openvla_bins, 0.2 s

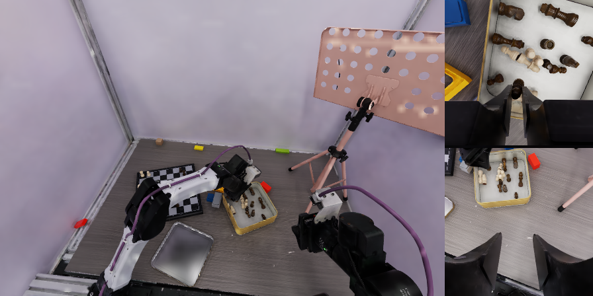R 227 223 578, -23 -22 95, 97 -16 20, 45. L 63 206 864, 43 40 81, 57 58 -59, 14. Camera 828, 3 -71 -71

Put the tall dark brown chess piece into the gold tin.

128 128 128 128 128 128 134 128 132 132 128 128 128 0
